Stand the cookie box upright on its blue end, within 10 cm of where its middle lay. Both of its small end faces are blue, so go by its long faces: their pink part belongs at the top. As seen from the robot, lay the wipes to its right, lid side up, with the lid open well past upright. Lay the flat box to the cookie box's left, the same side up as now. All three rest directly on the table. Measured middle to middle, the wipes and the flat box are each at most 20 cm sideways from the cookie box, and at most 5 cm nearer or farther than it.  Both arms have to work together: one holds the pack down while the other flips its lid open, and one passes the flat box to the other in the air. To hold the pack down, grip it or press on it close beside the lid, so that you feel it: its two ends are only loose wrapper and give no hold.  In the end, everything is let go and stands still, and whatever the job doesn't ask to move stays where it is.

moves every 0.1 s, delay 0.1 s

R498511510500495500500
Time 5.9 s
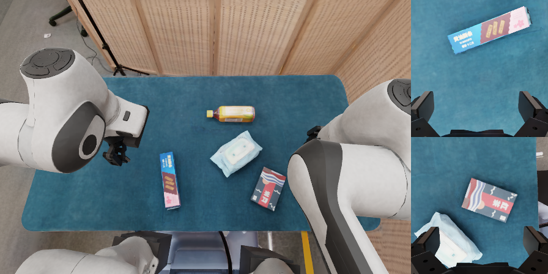C568 R565640285503600502489502401085e551557167 L445641300500600500483500401085e426558183

R496522520500491500500
R496530528499490500500
R499519519499493500500
R498514518500493501492
R497518520501491501492
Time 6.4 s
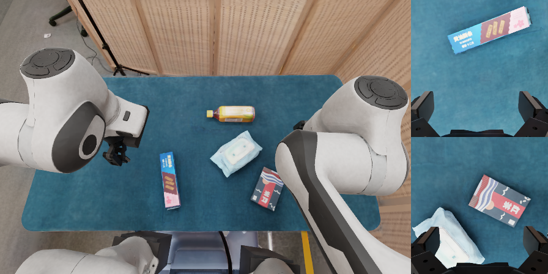C568 R563649294502600501503501400083e553553179 L445641300500600500483500401085e426558183

R495529526500490500495
R498521519499493500500
R498515518500493500500
R497517520500491501500
R495528526500490501500
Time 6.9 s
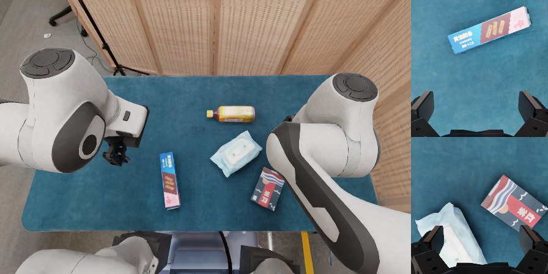C568 R561659304502600501519501402077e555550193 L445641300500600500483500401085e426558183

R497521520499493500500
R498516519500493500492
R497517520500491500492
R496528526500490501495
R498521519499493501500
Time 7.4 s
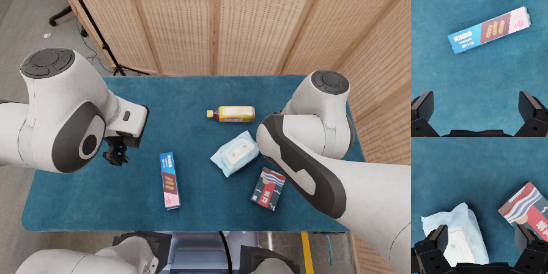C568 R559669313501600501533501406069e556549208 L445641300500600500483500401085e426558183

R498516518500493501496
R496517521500491500500
R495527525500490500500
R497522519499493500500
R499513515500495500496
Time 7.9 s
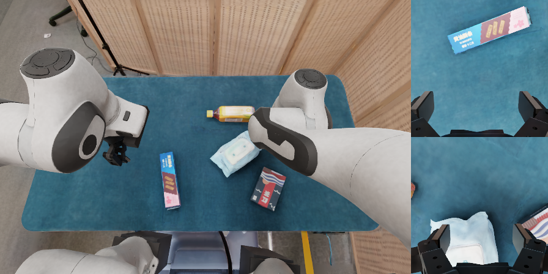C568 R556683325501600500549500413064e556553227 L445641300500600500483500401085e426558183

R498509513500495501500
R497514513500495501500
R498513511500496500500
R499508509500497500500
R500505507500497500500
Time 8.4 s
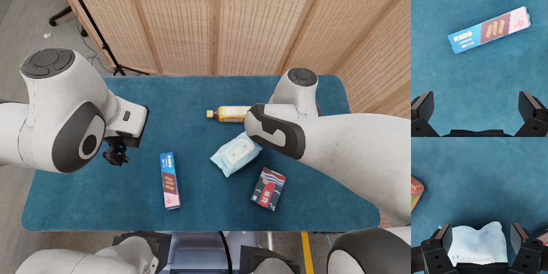C568 R555688330500600500556500417060e555556235 L445641300500600500483500401085e426558183

R500506506
R499507506500498500500
R499506506500497500500
R499506506
R501504505
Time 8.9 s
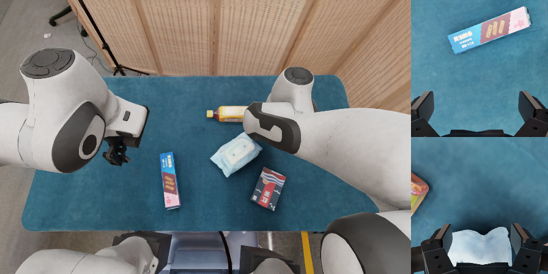C568 R555691333500600500559500420060e555558239 L445641300500600500483500401085e426558183

R500502503
hold
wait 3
R501516500
R501530500
R500540501
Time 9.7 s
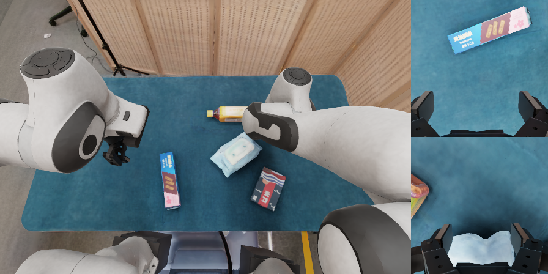C568 R555695334500600500560500420060e555559242 L445641300500600500483500401085e426558183

R500536501
R495527498
R491524494
R486513487500503500500
R485504482500506500500
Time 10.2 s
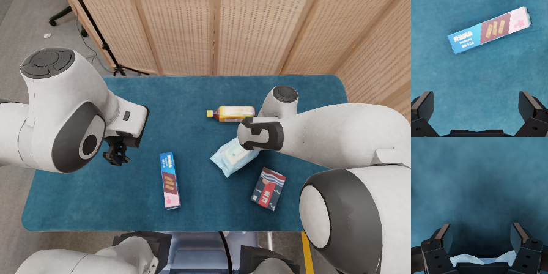C568 R552711332500600499559500419060e554565251 L445641300500600500483500401085e426558183

R483497476500511500500
R479497471500515500500
R485499479501510500500
R484499481501510500500
R483500478500514500500
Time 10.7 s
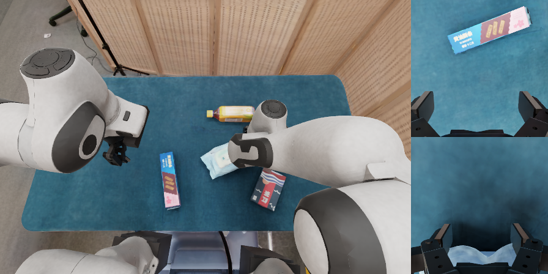C568 R544712321500600500543500410060e550562247 L445641300500600500483500401085e426558183

R483499481500509500500
R479498482501510500500
R480499481500515500500
R483500484500510500500
R482499487500509500500
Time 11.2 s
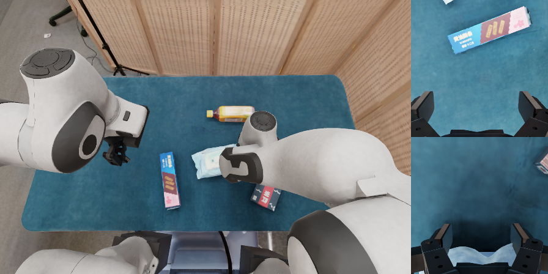C568 R534712311500600500522500402060e547560242 L445641300500600500483500401085e426558183

R485499488500512500500
R488499489500507500500
R492498494
R516491502499505500494
R528483503497509501494
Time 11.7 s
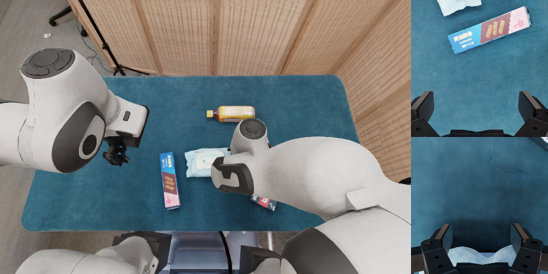C568 R529711307500600500510500400059e545559239 L445641300500600500483500401085e426558183

R524483502497507501500
R515486500496510501492
R511491498494516501492
R515489498494518502488
R517487498494518502493
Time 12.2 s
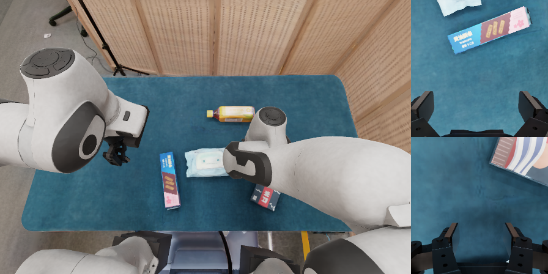C568 R539705307498600494490494401046e549556236 L445641300500600500483500401085e426558183

R514492493494518502491
R512494491494517502495
R512496489494517502493
R513497487494518502500
R510498488495515502494 L513506499498496502490
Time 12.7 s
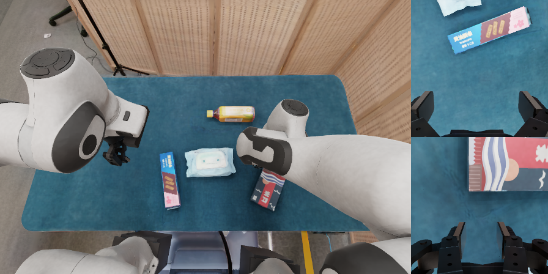C568 R548701304490598484455481412031e553555233 L445641300500600500483500401085e427557183

R508499489496512502500 L527512497496491504490
R506499490497511502500 L537517497495489505493
R504499493498507501500 L523510501497493502500
R505499492498508501500 L520508500497493502490
R505499491497510501500 L525510498496491503490
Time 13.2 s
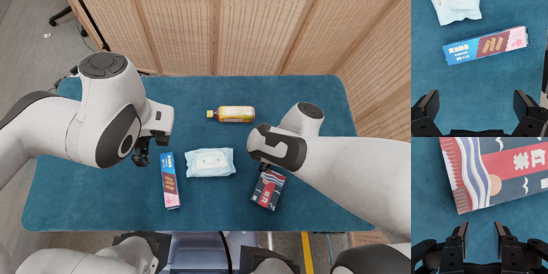C568 R552701300485597481439475425027e555554232 L457647299495600494497494400073e430554190

R508499489496511502500 L536515497494490505493
R505498493497507501500 L524510500496493503500
R503499493497507501494 L520508500497493502490
R504499492497510501494 L525510497496490503490
R508499489497512502500 L535516496494490504493
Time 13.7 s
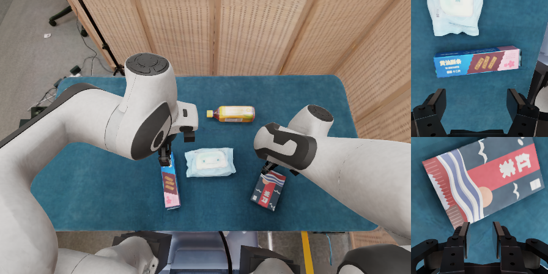C568 R555701296481596478429471436024e556554231 L468652298492599487511488401062e433552199

R506498493498508501500 L525511501496494503500
R503499492497507501500 L521508501497493503490
R503500492497510501500 L525509498497490504490
R508500490497511502500 L535515496495490504493
R506499493498507501500 L524511500496493502500
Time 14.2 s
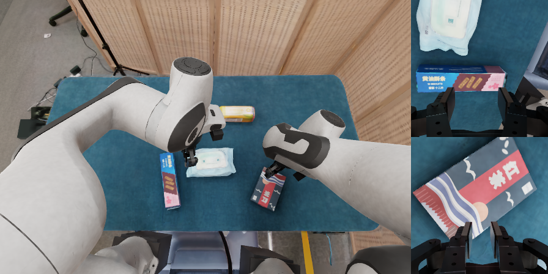C568 R558702291474594477418466453021e557554230 L484659296487596477530481406045e439550214

R504498493497507501494 L521509500496493502490
R504499492497510501494 L525510498496491504490
R507499489496512502500 L536515497495490505493
R505499492498508501500 L524511500496493503500
R503499493498507501500 L520508500497493503490
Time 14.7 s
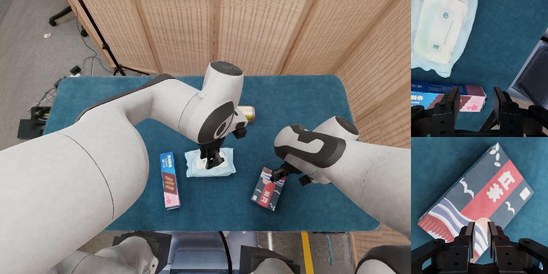C568 R562702287469592477412463470015e559553229 L498666295486593467545476414034e443551230

R504499492497510501500 L524509498496491504490
R508500489496511502500 L536515496495490504493
R505498493498507502500 L525512500496493502500
R503499494498508501494 L520509501497493503490
R503499492497510501494 L525508498496491504490
